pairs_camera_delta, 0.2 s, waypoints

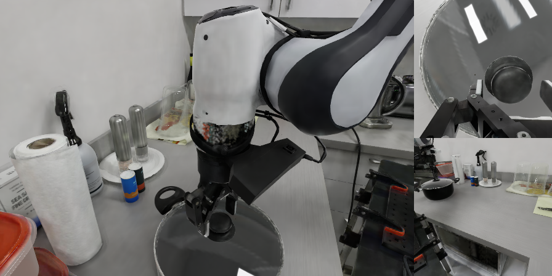R 20 153 426, -1 88 47, -71 32 -62, 68. Camera 486, 1 -88 -47

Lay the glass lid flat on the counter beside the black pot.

position x=+0 y=+0 z=+0 rotation rx=+0.0 ry=+0.0 rz=+0.0 grip=-4
